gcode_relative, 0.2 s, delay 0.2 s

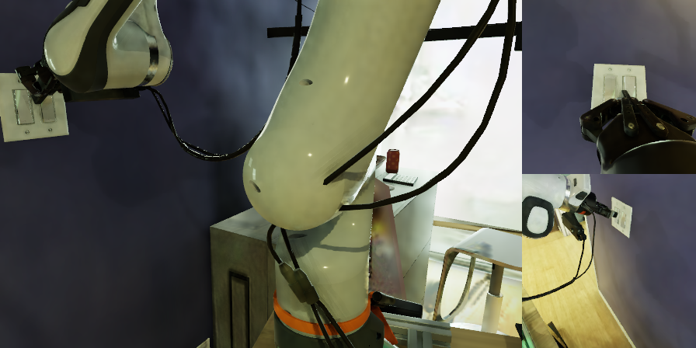R 577 -135 432, 83 -16 -53, 19 98 -1, 0. Camera -85 423 460, 34 -91 -23, -94 -35 0

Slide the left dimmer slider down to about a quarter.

G91 G1 X5.0 Y-0.8 Z2.6
